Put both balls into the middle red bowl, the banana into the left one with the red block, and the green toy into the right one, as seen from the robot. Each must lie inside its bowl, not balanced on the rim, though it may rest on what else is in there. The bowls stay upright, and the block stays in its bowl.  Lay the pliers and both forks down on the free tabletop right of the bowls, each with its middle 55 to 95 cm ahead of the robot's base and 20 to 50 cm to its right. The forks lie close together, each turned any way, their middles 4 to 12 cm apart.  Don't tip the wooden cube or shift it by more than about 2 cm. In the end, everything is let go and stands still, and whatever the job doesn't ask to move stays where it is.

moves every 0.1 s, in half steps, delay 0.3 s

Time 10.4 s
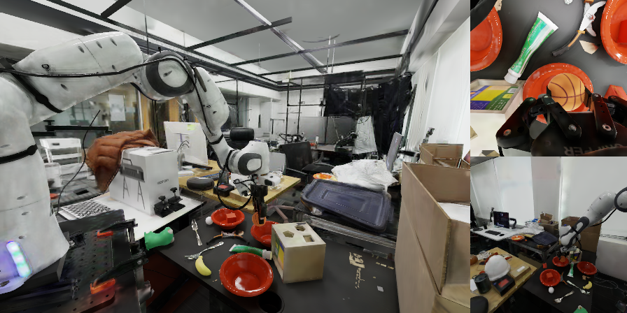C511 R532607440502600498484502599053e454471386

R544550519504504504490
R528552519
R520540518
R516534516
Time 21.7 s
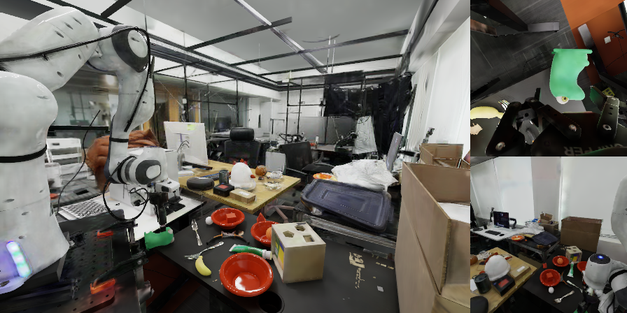C511 R424614433500600498453502588085e412446405

R495534513506504499500
R495528513506504499500
R495526511506504499500
R495524509
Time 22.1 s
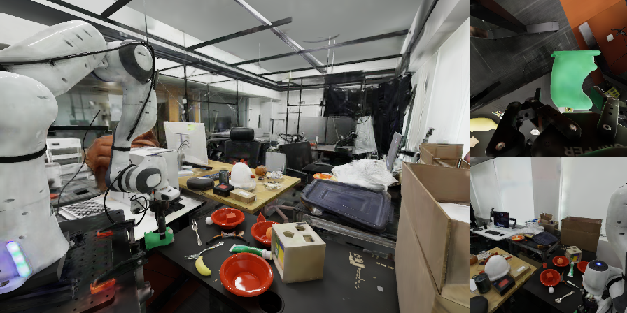C511 R424621433500600497455502589085e413453409

R495524509
R495522509
R495520509
R495516509
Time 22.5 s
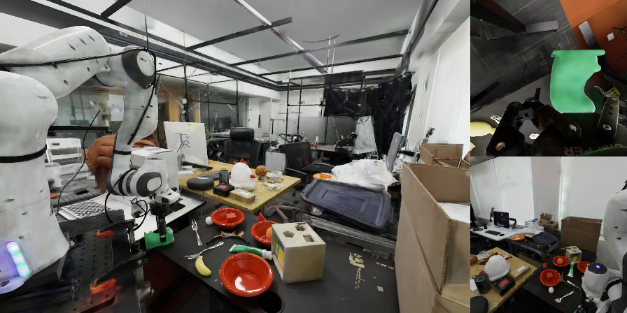C511 R424625434500600498456502590085e413456411

R493510509
R493506509
R493504509
R495502509504502500460
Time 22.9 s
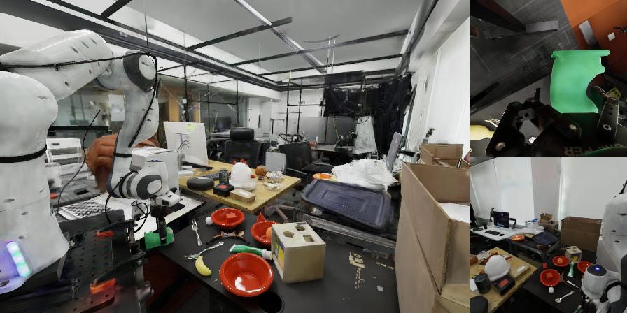C511 R424627434500600498456502590085e414459412

R495502507504502500460
R494502505504502500460
R496502502502502500460
R498502498502500500460
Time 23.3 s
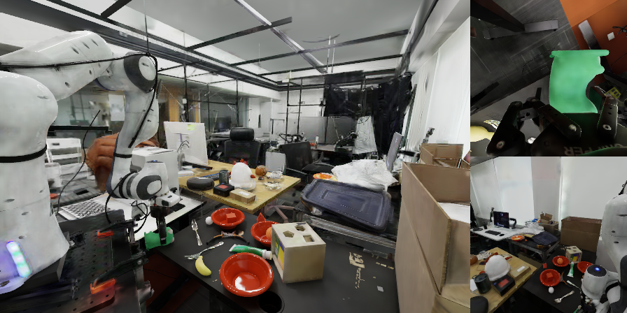C511 R423627434500600499456501590077e414459412

R498504500500500500460
R498504500500498500460
R498504500500498500460
R498504500
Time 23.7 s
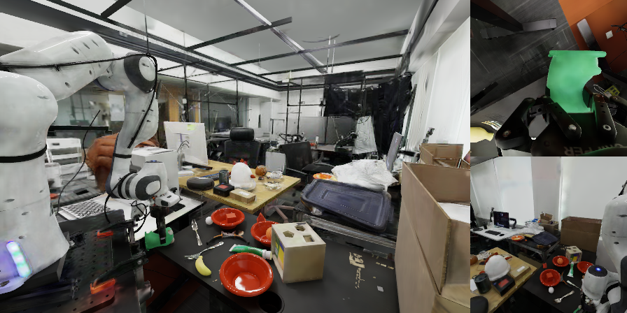C511 R423627435500600500457500590056e413459412

R498504500
R498504500
R498504500
R498504500
R498504500
R498504500
R498504500
R498504500
R498504500
R498504500
R498504500
R498504500
R498504500
R498504500
R498504500
R498504500
R498486500
R498466500
R498438500
R498410500
R501386492
R506372481
R520374467
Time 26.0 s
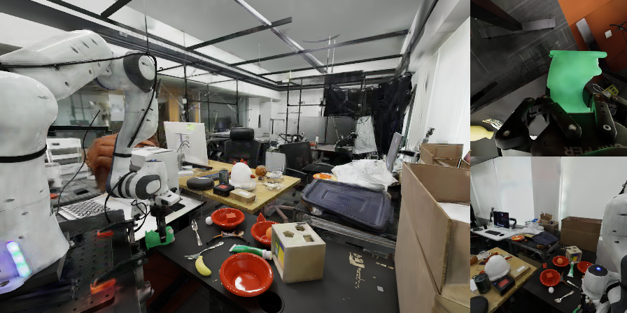C511 R424625436501600501457499590055e413457411

R535378454494498503490
R558398441494498503490
R573416431494496503490
R582440426494494503490
